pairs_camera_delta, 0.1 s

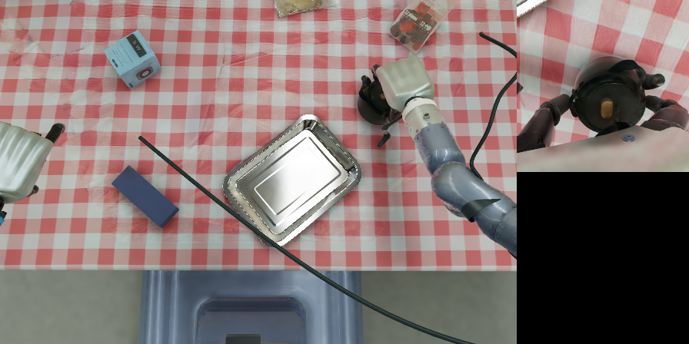R 258 -146 868, -3 22 98, -24 -95 21, 81, tips 3 86 131, -9 154 144, -16 91 88, -32 91 75, -50 89 66. L -351 -23 703, 7 3 100, 42 -91 0, 93, tips 14 72 134, 26 152 141, 27 87 81, 43 82 71, 59 85 60. Camera 862, 2 -22 -98

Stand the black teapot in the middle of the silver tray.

R: position x=+1 y=-3 z=-11 rotation rx=+0.0 ry=+0.3 rz=-0.2 grip=-46 index index_x=+0 index_y=+0 index_z=+0 middle middle_x=+0 middle_y=+0 middle_z=+0 little little_x=+0 little_y=+0 little_z=+0 | L: position x=+0 y=+0 z=+0 grip=+6 thumb thumb_x=+0 thumb_y=+0 thumb_z=+0 index index_x=+0 index_y=+0 index_z=+0
